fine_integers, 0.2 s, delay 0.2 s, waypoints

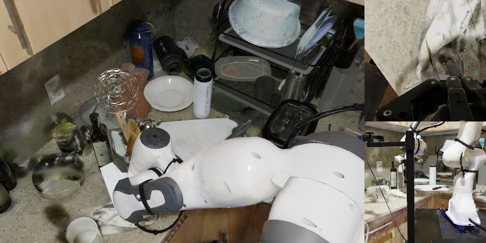R 252 368 278, 7 23 -97, 90 40 16, 1. Camera -274 239 1206, 68 -1 -73, -2 -100 0
25157,36752,27821,-16460,-25707,-3542,67

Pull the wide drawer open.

25792,30008,26031,-18355,-22420,-4605,1
